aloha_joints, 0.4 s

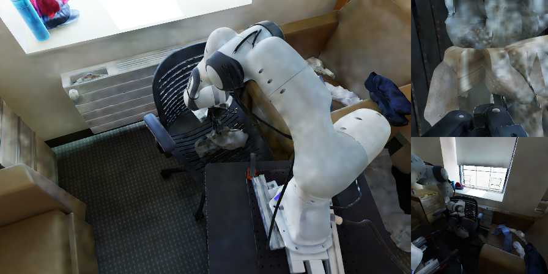R joints 37 67 -10 -96 22 143 78, 457 219 65, -31 -12 -94, 88 35 -33, 34. Camera -266 313 1147, 54 -3 -84, -6 -100 0
[0.640, 1.178, -0.179, -1.682, 0.383, 2.498, 1.357, 0.38]

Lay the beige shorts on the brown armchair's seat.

[0.751, 0.711, -0.289, -2.053, 0.302, 2.390, 1.338, 0.00]
